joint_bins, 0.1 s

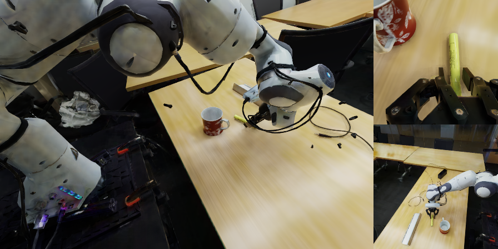R joints -15 70 8 -69 27 117 46, 666 18 22, -17 57 -80, 96 26 -2, 36. Camera 272 -415 558, 20 72 -67, 90 -40 -17

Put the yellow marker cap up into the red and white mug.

128 128 128 127 128 129 128 104
